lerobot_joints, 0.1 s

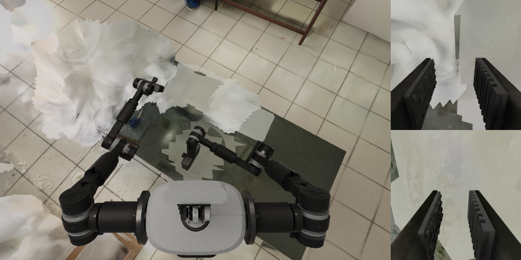R joints -54 101 30 -75 31 102 3, 324 34 62, -9 5 -100, 87 -48 -10, 20. L joints -135 -94 121 -53 -17 62 -5, 811 254 146, 49 -21 -85, -39 -92 1, 31. Camera -30 -4 1414, 39 1 -92, 0 -100 -1
{"right_j1.pos": -54.5, "right_j2.pos": 101.2, "right_j3.pos": 30.4, "right_j4.pos": -75.4, "right_j5.pos": 31.3, "right_j6.pos": 102.3, "right_j7.pos": 3.0, "right_grip.pos": 25, "left_j1.pos": -134.6, "left_j2.pos": -93.9, "left_j3.pos": 121.0, "left_j4.pos": -53.1, "left_j5.pos": -16.8, "left_j6.pos": 62.1, "left_j7.pos": -4.6, "left_grip.pos": 38}

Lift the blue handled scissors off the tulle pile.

{"right_j1.pos": -55.5, "right_j2.pos": 95.5, "right_j3.pos": 35.8, "right_j4.pos": -81.5, "right_j5.pos": 35.9, "right_j6.pos": 101.2, "right_j7.pos": 3.9, "right_grip.pos": 36, "left_j1.pos": -132.7, "left_j2.pos": -91.1, "left_j3.pos": 120.9, "left_j4.pos": -60.2, "left_j5.pos": -17.8, "left_j6.pos": 72.0, "left_j7.pos": -5.8, "left_grip.pos": 39}
